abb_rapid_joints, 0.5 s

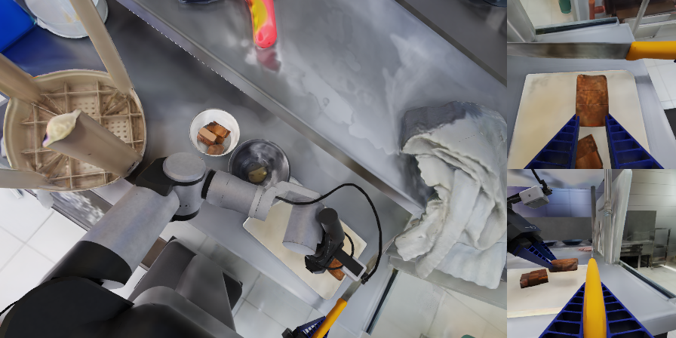R joints 54 -22 26 -103 -29 -67 -109, 152 -288 76, 97 -20 17, -20 -98 0, 19. L joints -62 16 -56 -90 68 58 116, 293 -221 70, -8 -73 -68, -99 13 -3, 33. Camera 213 147 760, 24 -5 -97, 56 -81 18
T_ROB_R: MoveAbsJ [53.8,-21.9,26.3,-102.6,-28.8,-66.6,-109.3], vmax, fine, tool0;
T_ROB_R: g_MoveTo 19.0;
T_ROB_L: MoveAbsJ [-62.2,16.1,-55.5,-90.2,68.3,57.7,115.6], vmax, fine, tool0;
T_ROB_L: g_MoveTo 32.8;

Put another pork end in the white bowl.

T_ROB_R: g_MoveTo 0.0;
T_ROB_L: MoveAbsJ [-39.4,24.8,-56.1,-105.0,54.2,35.6,120.7], vmax, fine, tool0;
T_ROB_L: g_MoveTo 30.4;
